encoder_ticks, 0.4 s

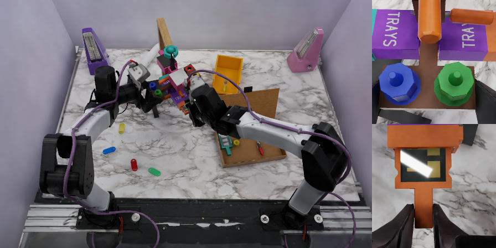R joints 49 97 69 -11 15 9, 330 24 130, 67 41 -62, 53 -85 2, 14. L joints -3 87 50 15 51 16, 394 160 172, 54 -80 -26, -83 -56 1, 71. Camera -175 60 936, 50 -1 -87, 0 -100 1
2607,3157,2837,1925,2220,2154,14,2015,3034,2621,2217,2628,2235,71

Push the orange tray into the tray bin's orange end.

2607,3157,2837,1928,2220,2154,28,2015,3034,2621,2217,2628,2234,58
